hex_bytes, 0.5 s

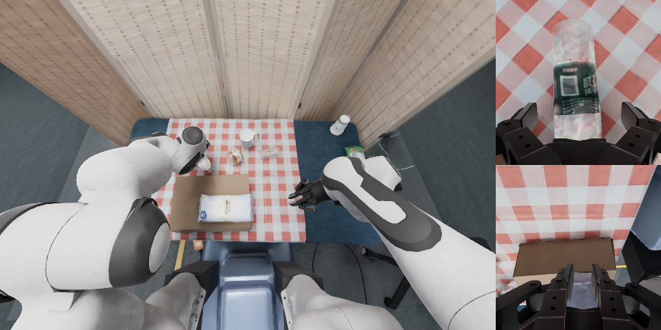R 175 663 142, -60 80 -9, 2 -9 -100, 20. L -267 777 410, -24 93 28, 76 0 65, 85. Camera 873, -1 91 40, 100 1 0

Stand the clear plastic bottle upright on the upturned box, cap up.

800800800800800800C507E27E59E98257FE793001
